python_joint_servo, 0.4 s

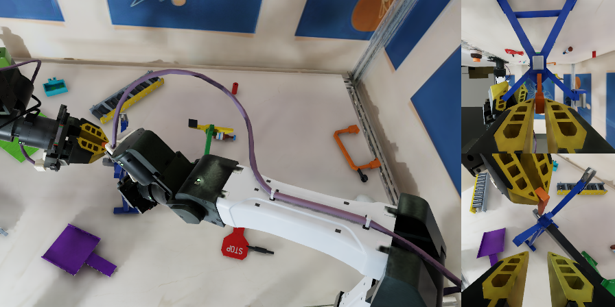R joints 59 101 81 -28 10 11, 278 94 160, 48 47 -74, 71 -71 0, 25. L joints 1 107 84 -72 65 -84, 340 158 181, -2 -91 -42, 100 -2 0, 11. Camera -1 -2 699, 53 -14 -84, -8 -99 12
right.servo_j([1.034, 1.770, 1.416, -0.482, 0.172, 0.188])
right.gripper.move(0.025)
left.servo_j([0.022, 1.868, 1.469, -1.249, 1.138, -1.458])
left.gripper.move(0.011)

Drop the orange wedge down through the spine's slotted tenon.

right.gripper.move(0.026)
left.servo_j([0.025, 1.872, 1.466, -1.245, 1.120, -1.458])
left.gripper.move(0.000)
